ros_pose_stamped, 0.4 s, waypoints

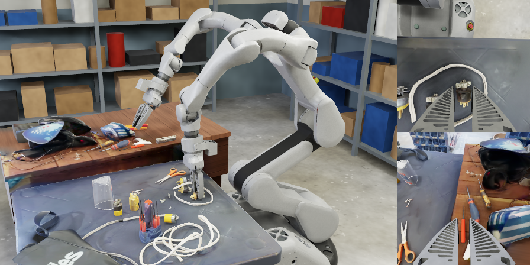R 573 -261 183, 56 14 -82, 23 -97 -1, 24. L 435 186 26, -8 8 -99, -4 100 9, 39. Camera 989 1682 864, -33 -88 -34, -94 35 0
right_pose: {position: {x: 0.5733, y: -0.2610, z: 0.1827}, orientation: {x: -0.948, y: -0.110, z: -0.298, w: 0.038}}
right_gripper: {position: 0.0238}
left_pose: {position: {x: 0.4355, y: 0.1862, z: 0.0261}, orientation: {x: 0.023, y: -0.998, z: -0.042, w: 0.038}}
left_gripper: {position: 0.0388}

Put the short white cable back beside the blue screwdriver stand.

right_pose: {position: {x: 0.5734, y: -0.2610, z: 0.1827}, orientation: {x: -0.948, y: -0.110, z: -0.297, w: 0.038}}
right_gripper: {position: 0.0253}
left_pose: {position: {x: 0.4387, y: 0.1871, z: 0.0245}, orientation: {x: 0.024, y: -0.998, z: -0.042, w: 0.034}}
left_gripper: {position: 0.0490}
